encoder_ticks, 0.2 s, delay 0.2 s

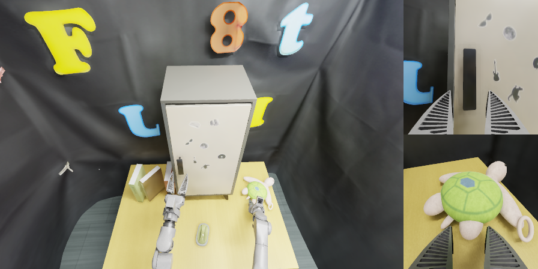R joints -75 2 16 -106 5 -56 -7, 556 -401 49, 65 -24 -72, -35 -94 -1, 66. L joints 102 -1 9 -145 5 14 -6, 534 121 489, 97 -19 17, -19 -98 0, 70. Camera -54 39 1400, 70 -5 -71, -6 -100 1
1194,2074,2235,847,2101,1411,1973,66,3209,2036,2150,393,2105,2209,1980,70

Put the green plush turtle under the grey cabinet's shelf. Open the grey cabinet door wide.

1241,2057,2234,958,2093,1475,1977,26,3136,2027,2155,427,2111,2244,1982,30
